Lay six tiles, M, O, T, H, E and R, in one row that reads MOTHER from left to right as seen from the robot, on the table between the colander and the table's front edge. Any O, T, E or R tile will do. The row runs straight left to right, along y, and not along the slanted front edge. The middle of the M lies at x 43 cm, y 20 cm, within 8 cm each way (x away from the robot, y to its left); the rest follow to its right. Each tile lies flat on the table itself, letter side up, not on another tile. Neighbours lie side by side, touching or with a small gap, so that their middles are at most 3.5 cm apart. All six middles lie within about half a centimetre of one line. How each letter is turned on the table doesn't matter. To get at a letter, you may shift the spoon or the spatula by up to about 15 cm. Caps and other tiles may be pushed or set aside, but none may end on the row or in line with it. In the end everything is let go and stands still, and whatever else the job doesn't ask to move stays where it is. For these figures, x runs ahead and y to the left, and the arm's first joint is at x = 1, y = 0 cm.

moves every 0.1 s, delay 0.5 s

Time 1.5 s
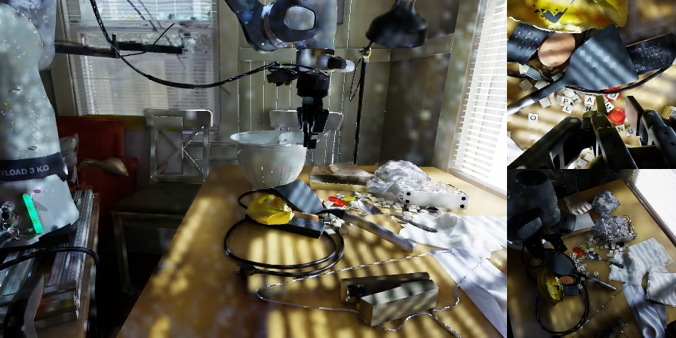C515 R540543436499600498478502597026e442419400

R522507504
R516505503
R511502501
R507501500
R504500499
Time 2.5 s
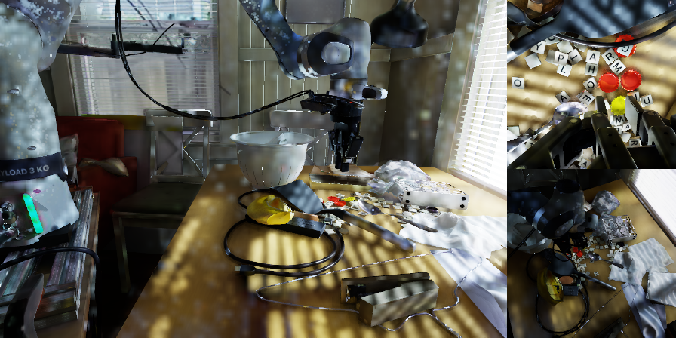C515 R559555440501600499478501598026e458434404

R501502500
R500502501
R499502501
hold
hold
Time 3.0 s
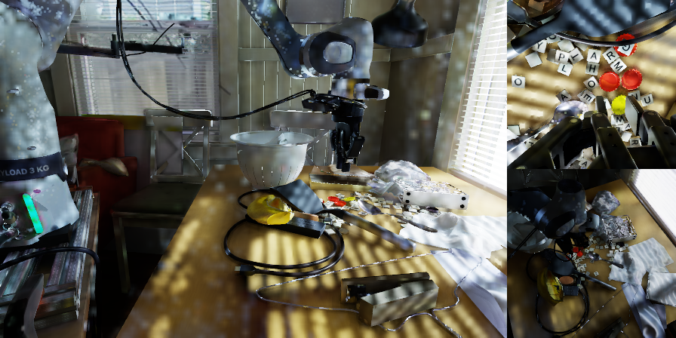C515 R559555439500600500478501598026e458435404

hold
hold
R500505502500496500512
R500511502500492500512
R501515503500486500509
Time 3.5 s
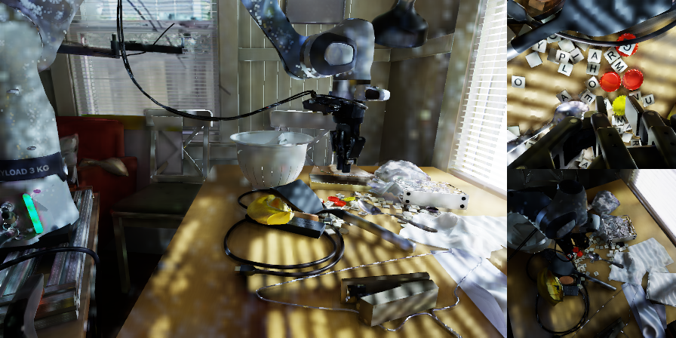C515 R560555439500600500478500598026e459435404

R502518504500481500500
R503518504500477499500
R505518503500476498500
R506518502500475498500
R507517501500474497500
R507517502500474497500
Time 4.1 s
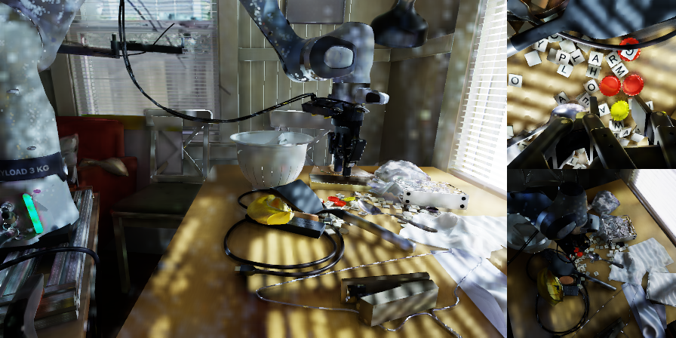C515 R559558440498600500467500594038e460437404

R507517502500474497500
R507517502499474497500
R507517502499473497500
R507517503500473497500
R507517503500473497500
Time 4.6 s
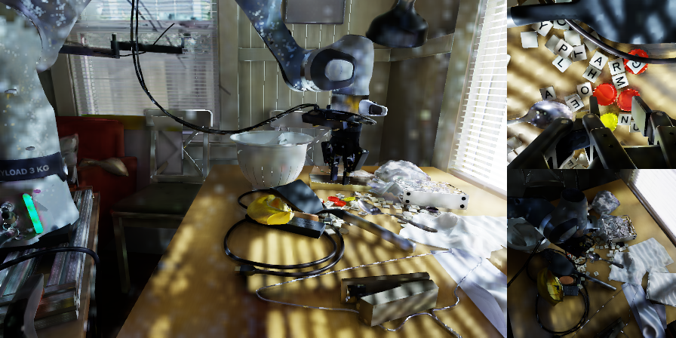C515 R558565441497600501440498580038e462440403

R508516503500477497500
R508515503500480496500
R508513503500486496500
R507511503500490497500
R506507502500494497500
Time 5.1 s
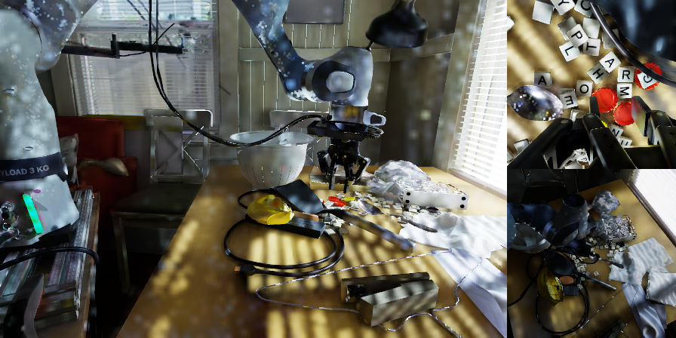C515 R558571441497600500417497556038e465444402

R506504502500497497500
R506502501499498497500
R506501501499498497500
R506502501499498497500
R505502501499498497500
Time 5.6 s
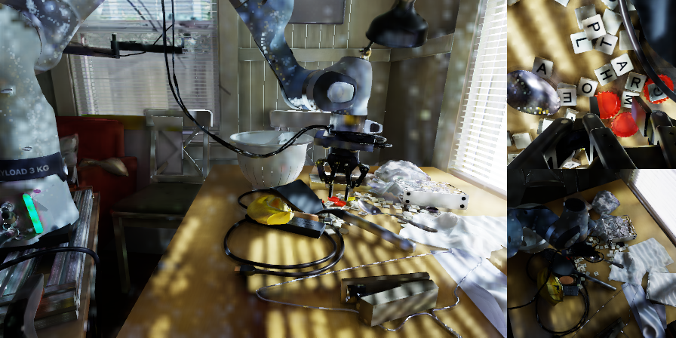C515 R558576442497600500409497542038e467447401

R504502502500499497500
R504502501
R503502501
R502502500
R501502500
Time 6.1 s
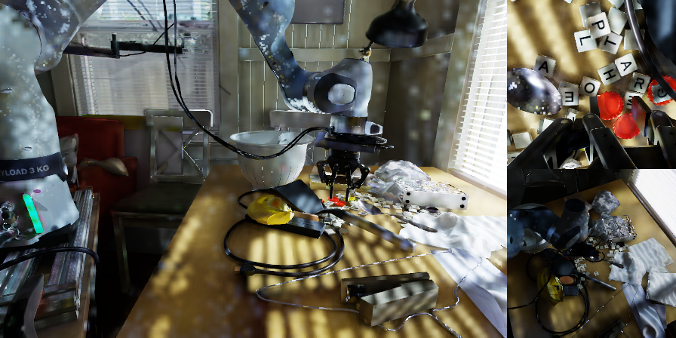C515 R559577442498600500408498540038e467448401

R500502500
hold
hold
hold
hold
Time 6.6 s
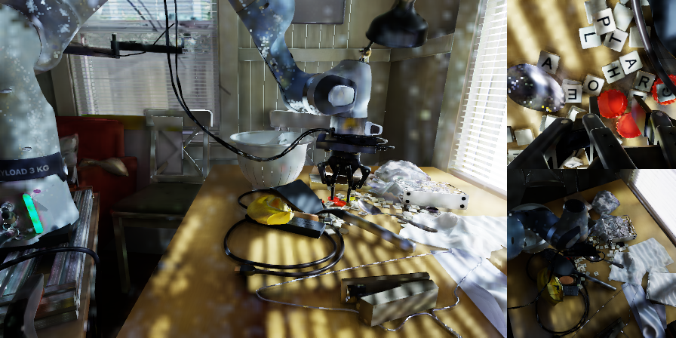C515 R560577442499600500408499539038e468449401

hold
R498501500
R498501499
R498500499
hold
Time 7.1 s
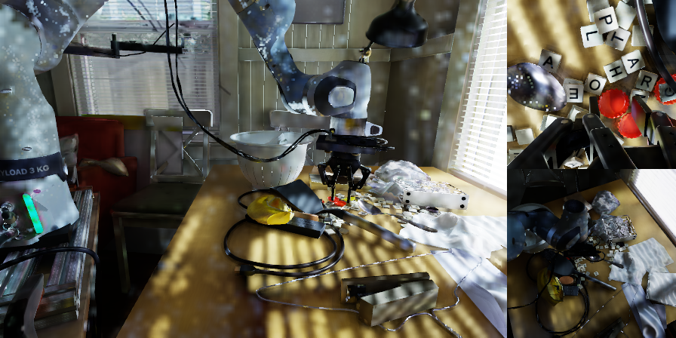C515 R560577442500600500408500539038e468449401

hold
hold
hold
R499499500
hold
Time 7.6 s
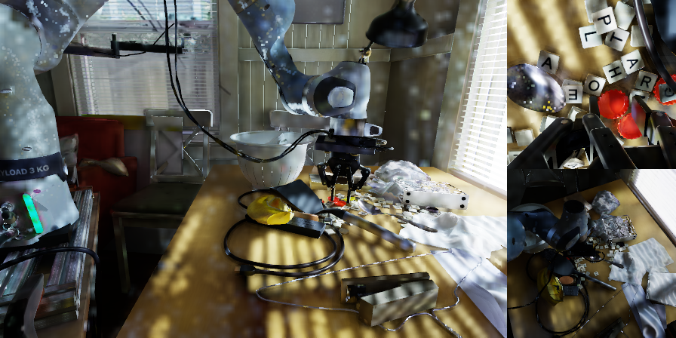C515 R560578442500600500408500540038e468449401

R499500499
hold
R499500499
R500501499
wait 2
R500501499
R500502499
R500502500
R500502500
R500502500
R501503500
R501503500
R501503500
R501503500
R501504500
R501504500
R502504500
R502503500
R502502500
R502501500
R502501500
R502501500
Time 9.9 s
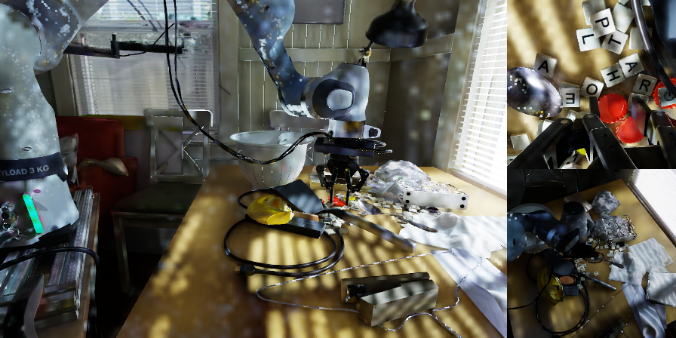C515 R559579442500600500408500540038e468449401

R502501500
R502501500
R502501500
R502501500
R502501500
hold
R501500500500500500462
R500499500500500500462
R499500500500500500465
R498500501500500501468
R498499501500500501468
R498499501500500501468
R498496501
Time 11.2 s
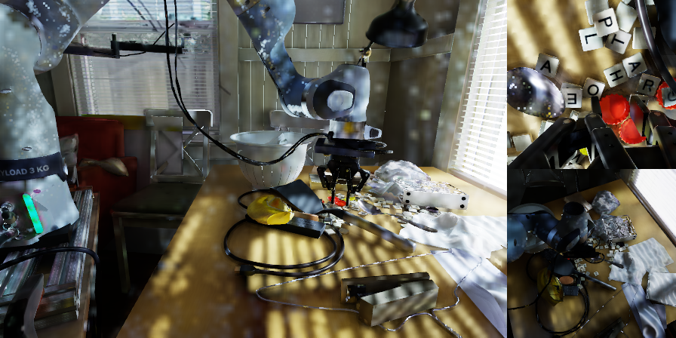C515 R560579442501600500408500540032e468450401

R498493501
R498492501
R498492501
R498492500
R498491500
R498491500
R497491500
R497491500
R497491500
R497491500
R496492501
R496493501
R496495501
R496498500
R496500500
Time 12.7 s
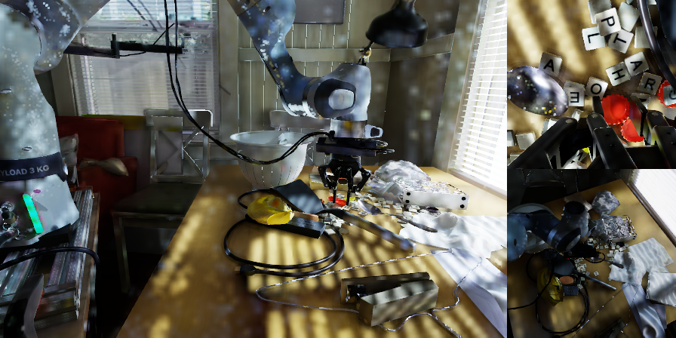C515 R561578442500600500408500540032e468450401

R496502500
R497502500
R498501500
hold
hold
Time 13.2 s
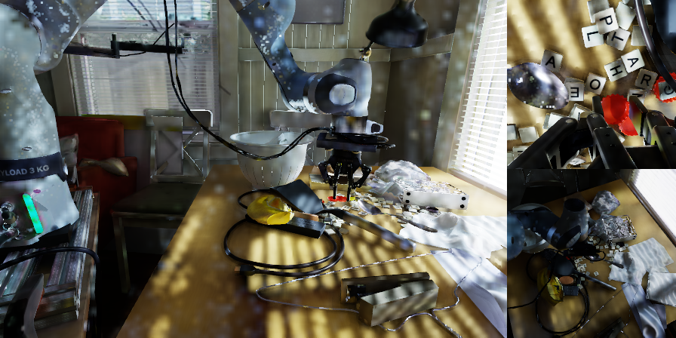C515 R561576442500600500408500540032e468449401

hold
hold
hold
hold
hold
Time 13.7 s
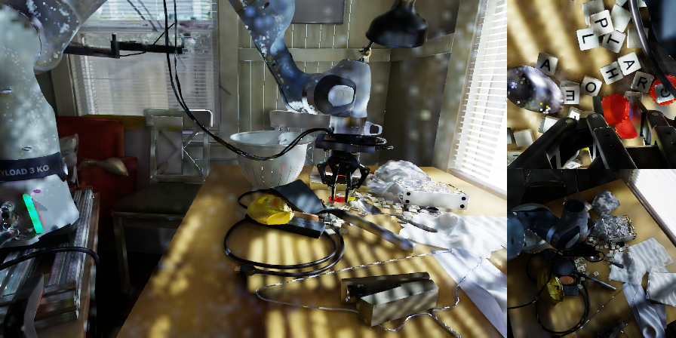C515 R560577442499600500408499540032e468448401

R501494500
R501488500
R505480492500503499490
R509475484500507500490
R516480468499514500490
R521488454499520501490
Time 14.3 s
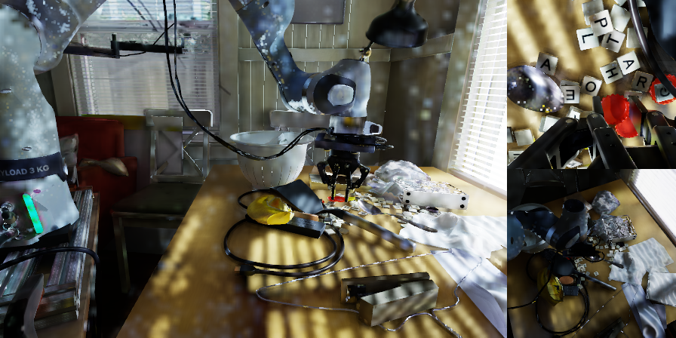C515 R560576442499600500408499540032e467448400

R526495447499524502490
R529500445499525502490
R530505453499522502490
R530510461499518502490
R524519477499512502490
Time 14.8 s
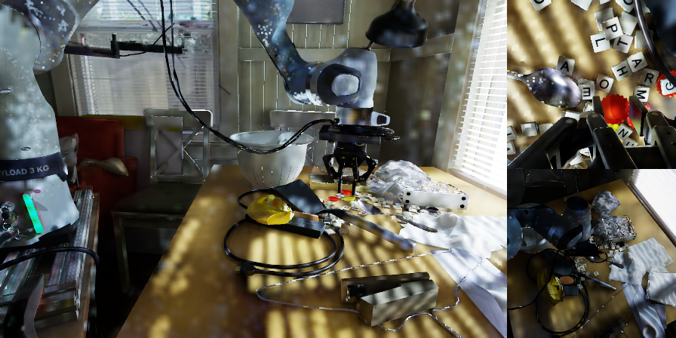C515 R564570435502600501413501549032e467445398

R519527489499507502490
R513529498499504502490
R510527503
R510522504
R510517504
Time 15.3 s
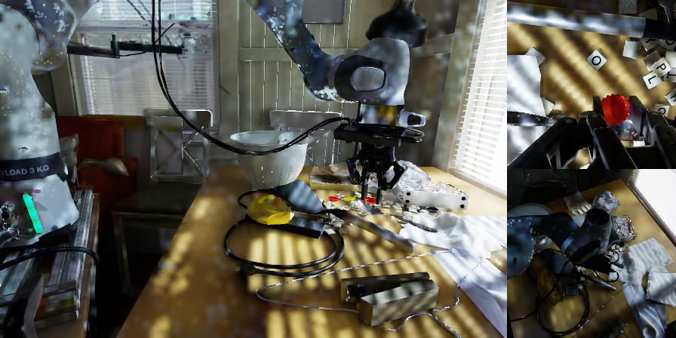C515 R572568415501600501428501569032e468447393

R510513504
R510510504
R509509504
R509509504
R509509504
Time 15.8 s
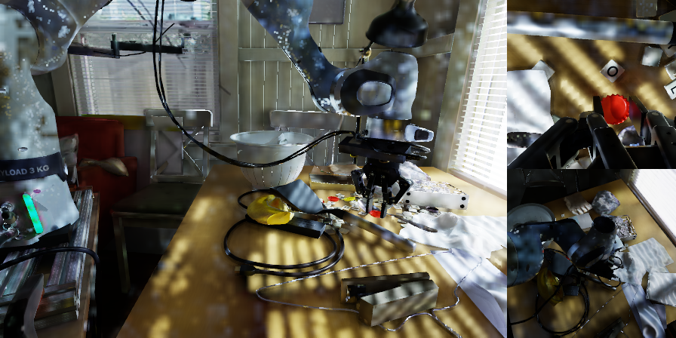C515 R573576414500600501429499571032e471452392

R509509504
R508509504
R508509504
R508509504
R508508503
R508505502499500499514
R507500499499500499507
R504499498499500500507
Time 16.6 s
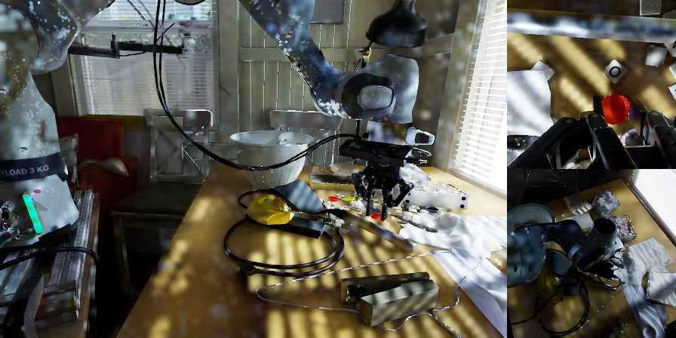C515 R574577414500600501429499571032e471454392

R502499497
R501497497
R501496498
R500497498
R499498499
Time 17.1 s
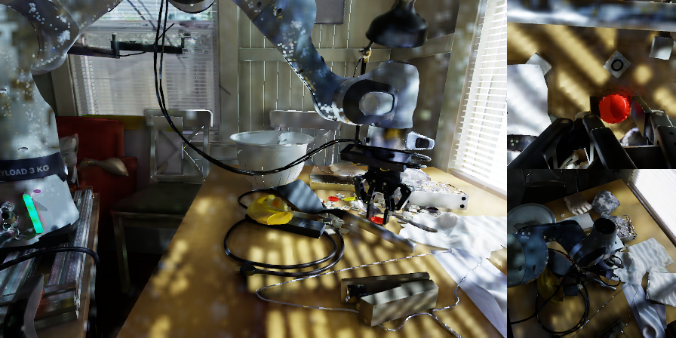C515 R575580415500600501430499571038e472457393

R498499499
R498499499
R499499499
R499499499
R499499499
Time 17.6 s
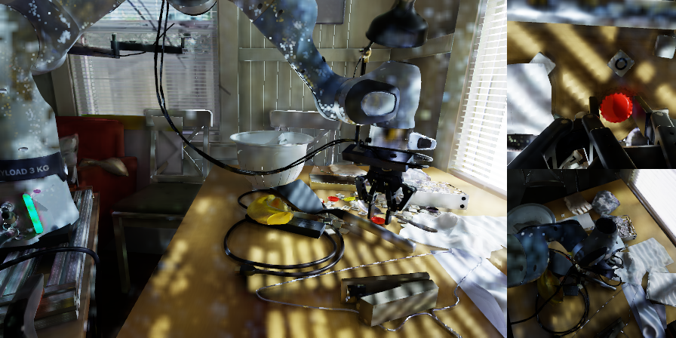C515 R576579415500600500430500572038e473457393

R499499499
R499499499
hold
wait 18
R500494500500504500500
R500489500500509499500
